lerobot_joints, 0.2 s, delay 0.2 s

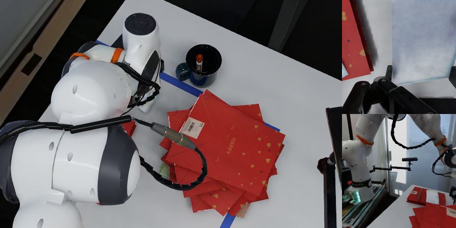R joints 1 33 -5 -109 6 142 111, 628 -39 63, 0 2 -100, 87 -49 -1, 81. Camera 50 -183 1251, 40 5 -91, 12 -99 0
{"j1.pos": 1.4, "j2.pos": 33.2, "j3.pos": -5.5, "j4.pos": -109.3, "j5.pos": 6.1, "j6.pos": 142.5, "j7.pos": 110.8, "grip.pos": 92}

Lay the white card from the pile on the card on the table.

{"j1.pos": 3.0, "j2.pos": 37.6, "j3.pos": -6.8, "j4.pos": -105.8, "j5.pos": 6.3, "j6.pos": 143.0, "j7.pos": 116.0, "grip.pos": 46}
